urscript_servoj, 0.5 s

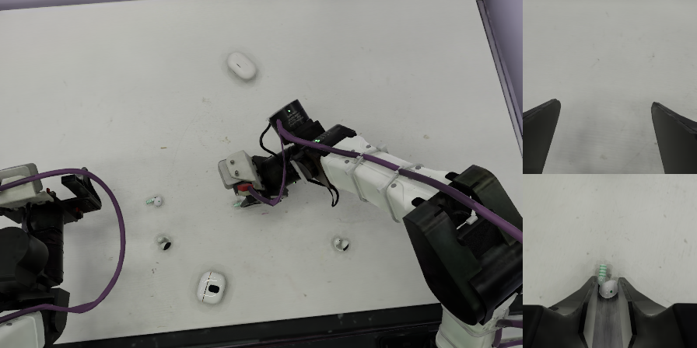R joints 29 120 72 -22 -54 -65, 305 3 23, -22 81 -54, 97 26 0, 18. L joints -2 85 13 59 -8 -3, 360 316 92, 97 11 -21, 12 -99 1, 86. Camera 135 -11 771, 27 -3 -96, -11 -99 0
servoj([0.5081, 2.0941, 1.2534, -0.3821, -0.9456, -1.1362]) # right
rq_move(203) # right
servoj([-0.0366, 1.4857, 0.2291, 1.0309, -0.1439, -0.0483]) # left
rq_move(0) # left

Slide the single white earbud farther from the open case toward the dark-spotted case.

servoj([0.5988, 2.0714, 1.2500, -0.3779, -0.9877, -1.1474]) # right
rq_move(217) # right
